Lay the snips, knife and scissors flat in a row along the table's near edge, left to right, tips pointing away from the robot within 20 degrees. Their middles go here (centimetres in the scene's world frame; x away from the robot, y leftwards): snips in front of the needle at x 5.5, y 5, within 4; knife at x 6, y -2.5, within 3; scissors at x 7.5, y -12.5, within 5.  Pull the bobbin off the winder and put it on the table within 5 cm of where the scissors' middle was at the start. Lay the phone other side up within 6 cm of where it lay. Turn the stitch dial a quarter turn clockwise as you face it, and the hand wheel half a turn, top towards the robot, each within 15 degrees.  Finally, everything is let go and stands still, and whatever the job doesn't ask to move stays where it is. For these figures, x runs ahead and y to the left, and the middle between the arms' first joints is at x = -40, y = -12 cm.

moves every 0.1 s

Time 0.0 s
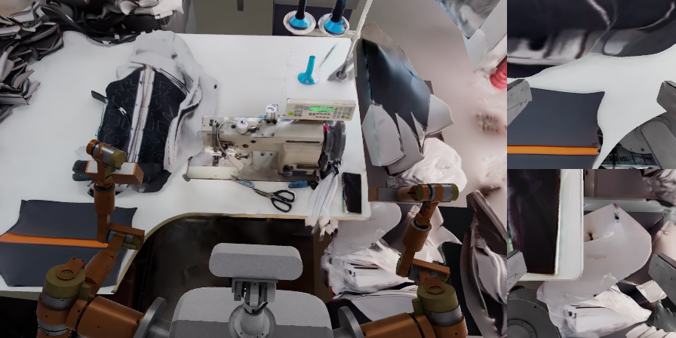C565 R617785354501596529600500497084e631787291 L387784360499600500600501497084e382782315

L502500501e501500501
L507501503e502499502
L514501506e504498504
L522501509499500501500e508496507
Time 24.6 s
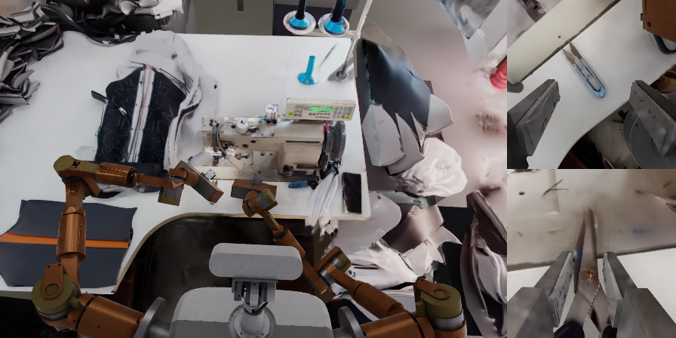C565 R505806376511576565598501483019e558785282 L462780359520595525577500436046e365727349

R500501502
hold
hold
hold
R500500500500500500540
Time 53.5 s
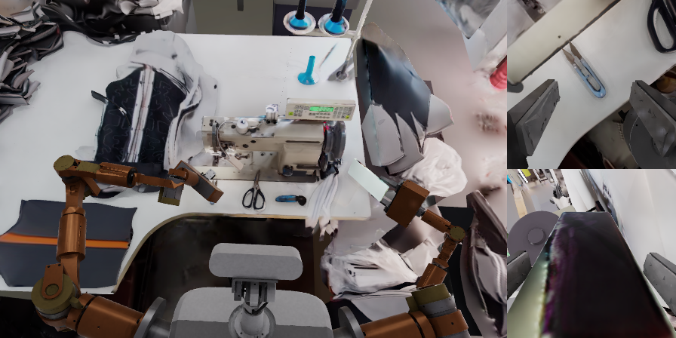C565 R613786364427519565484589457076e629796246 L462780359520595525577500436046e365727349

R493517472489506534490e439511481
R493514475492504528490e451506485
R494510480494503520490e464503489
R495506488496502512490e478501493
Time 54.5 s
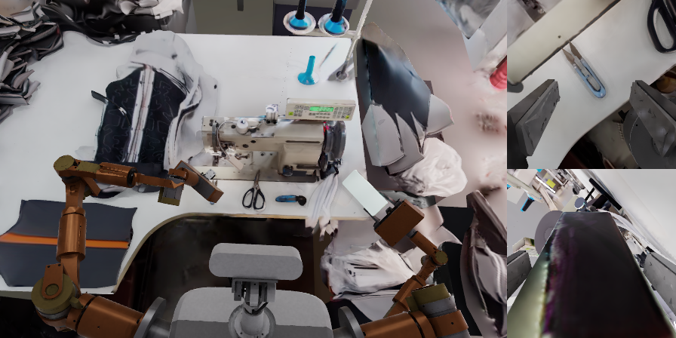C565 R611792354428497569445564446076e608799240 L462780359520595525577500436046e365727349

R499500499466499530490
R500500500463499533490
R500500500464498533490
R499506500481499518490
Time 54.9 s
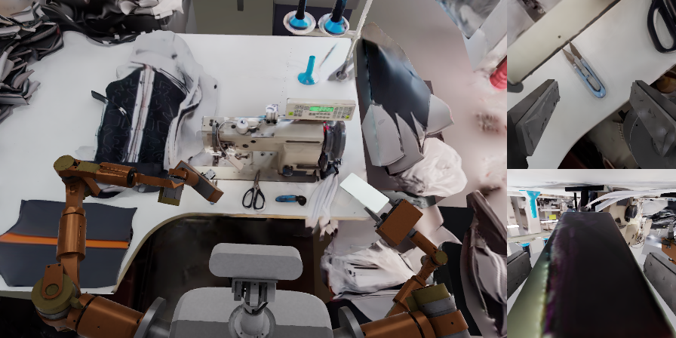C565 R610792354428497569431502428076e609799239 L462780359520595525577500436046e365727349

R500511499497500503490
R499512499
R499511500
R500509500
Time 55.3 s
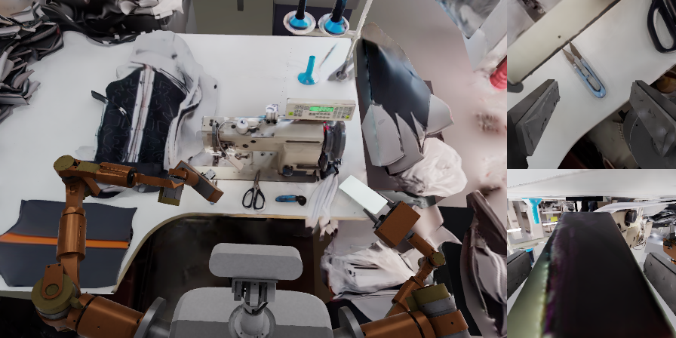C565 R611797354428497570430499428076e608799239 L462780359520595525577500436046e365727349

R500508500
R499508499
R499507499
R499504500
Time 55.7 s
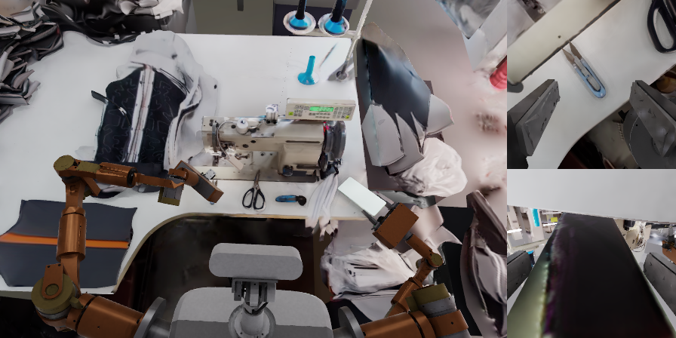C565 R611800353428497570430499428076e608799239 L462780359520595525577500436046e365727349

R500504500
R500505500
R500505500
R500504500
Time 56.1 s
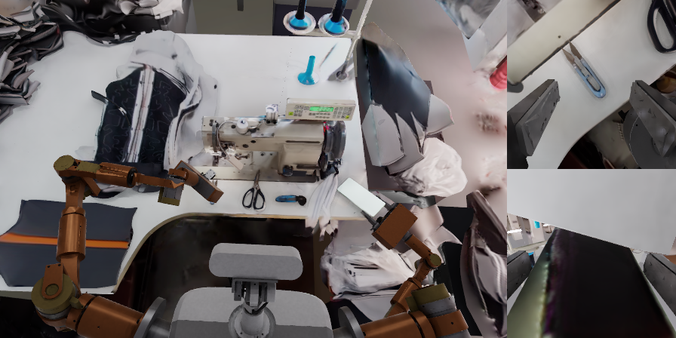C565 R611802353428497570430499428076e608799239 L462780359520595525577500436046e365727349

R499503500
R499503499
R500503499
R500503500
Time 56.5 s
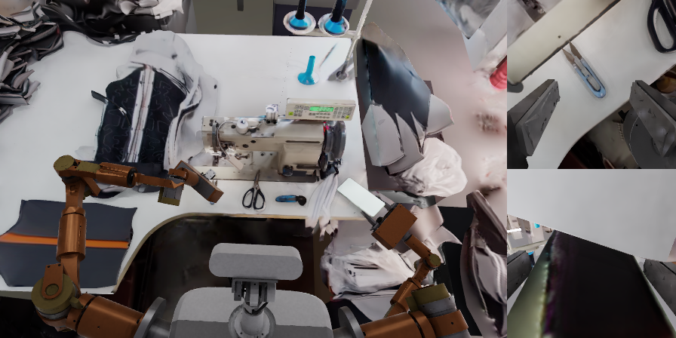C565 R611802353428497570430499428076e608799239 L462780359520595525577500436046e365727349

R500503500
R500503500
R500503500
R499503499
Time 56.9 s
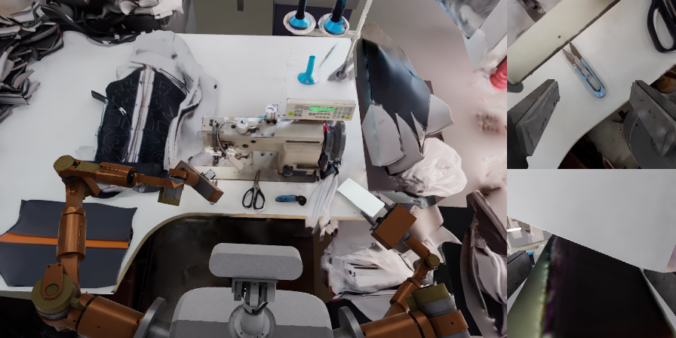C565 R610803353428496570430500428076e608799239 L462780359520595525577500436046e365727349

R500503499
R500503500
R500503500
R500503500
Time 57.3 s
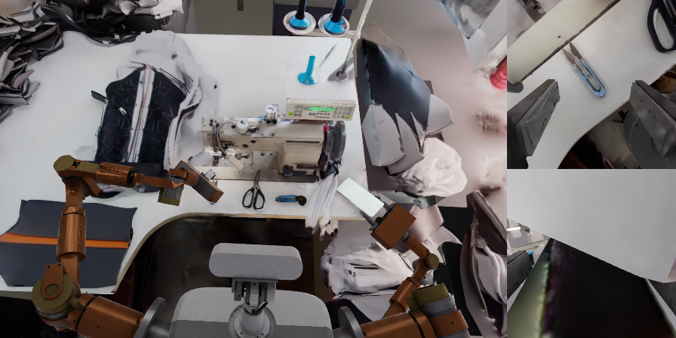C565 R610804354428495569430500428076e608799240 L462780359520595525577500436046e365727349

R499503500
R499503500
R500503500
R500503500
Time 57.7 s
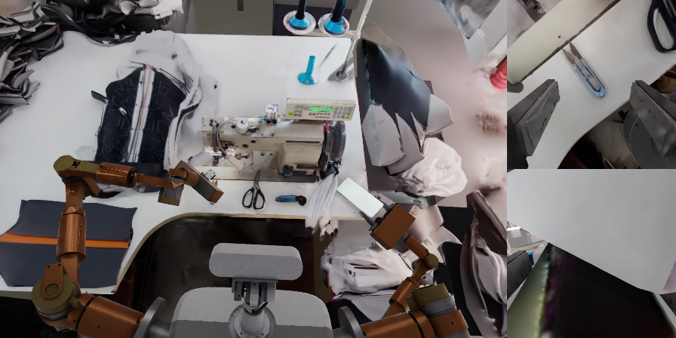C565 R610805354428495569431500428076e608799240 L462780359520595525577500436046e365727349

hold
hold
hold
hold
R500500499500500500514
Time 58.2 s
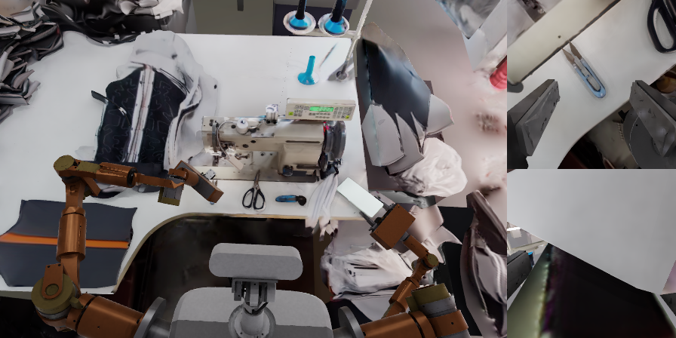C565 R610805354428495570430499428079e608799240 L462780359520595525577500436046e365727349

R500501499500500500509
hold
hold
hold
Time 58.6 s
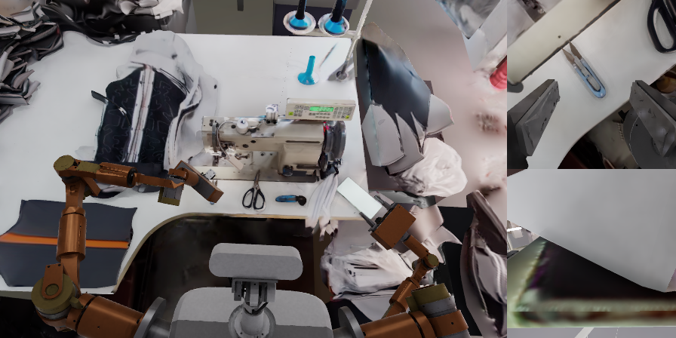C565 R611805354429495570430499429085e608799240 L462780359520595525577500436046e365727349

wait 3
R500493500
R499486500
R499472500
R500460500
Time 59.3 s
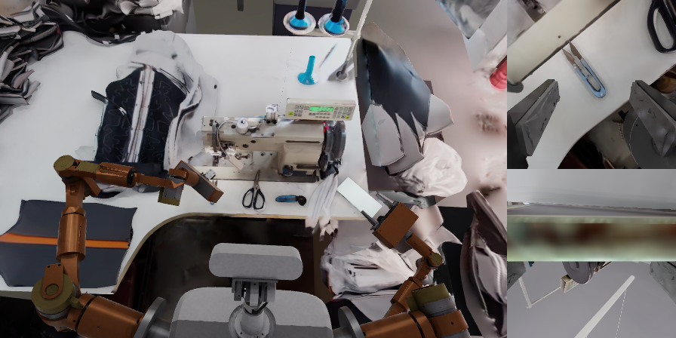C565 R610799353428496569431499428085e608799239 L462780359520595525577500436046e365727349

R494468510500496500500
R488479520500491499500
R487482523500490499500
R487482523500491500500
